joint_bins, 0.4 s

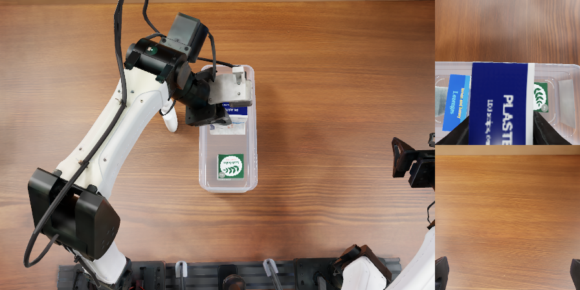R joints -52 53 42 -34 -43 -35, 247 -376 223, 85 2 -53, 1 -100 -2, 94. L joints -26 105 97 -68 31 62, 322 6 216, -3 -56 -83, -100 1 3, 39. Camera 31 27 911, 30 0 -95, -2 -100 0

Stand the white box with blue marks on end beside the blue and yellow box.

126 133 130 128 127 126 255 128 128 128 128 128 128 94
